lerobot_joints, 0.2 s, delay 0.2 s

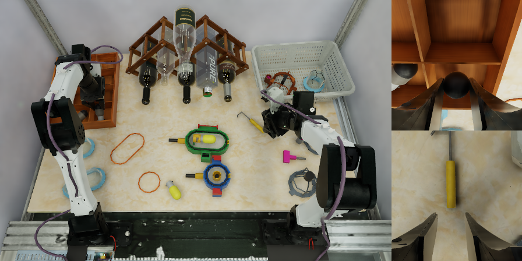R joints -2 88 47 -12 -28 -33, 359 -258 62, 55 46 -70, 64 -77 0, 33. L joints 8 131 116 -63 0 2, 459 373 58, 20 4 -98, 11 -99 -2, 32. Camera -153 -37 957, 48 4 -87, 0 -100 -4
{"right_j1.pos": -1.7, "right_j2.pos": 88.1, "right_j3.pos": 47.4, "right_j4.pos": -11.7, "right_j5.pos": -28.5, "right_j6.pos": -33.0, "right_grip.pos": 38, "left_j1.pos": 7.6, "left_j2.pos": 131.2, "left_j3.pos": 115.7, "left_j4.pos": -62.8, "left_j5.pos": -0.4, "left_j6.pos": 1.6, "left_grip.pos": 36}

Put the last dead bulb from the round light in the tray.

{"right_j1.pos": -1.7, "right_j2.pos": 88.1, "right_j3.pos": 47.4, "right_j4.pos": -11.7, "right_j5.pos": -28.5, "right_j6.pos": -33.0, "right_grip.pos": 37, "left_j1.pos": 7.7, "left_j2.pos": 130.8, "left_j3.pos": 115.6, "left_j4.pos": -62.8, "left_j5.pos": 1.1, "left_j6.pos": 2.2, "left_grip.pos": 0}
